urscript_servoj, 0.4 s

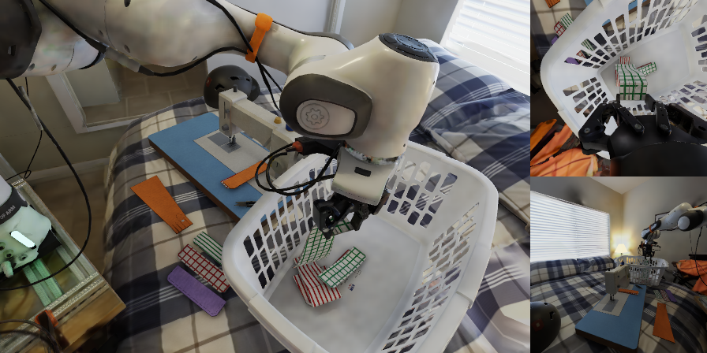R joints -41 49 -23 -63 18 109 58, 435 -626 280, -1 0 -100, 87 -50 -1, 57. Camera 91 -713 732, 55 45 -70, 65 -76 2
servoj([-0.7196, 0.8618, -0.4002, -1.0941, 0.3112, 1.8946, 1.0154])
rq_move(84)

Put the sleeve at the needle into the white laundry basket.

servoj([-0.7459, 0.9789, -0.3903, -1.0877, 0.3664, 2.0081, 1.0705])
rq_move(117)
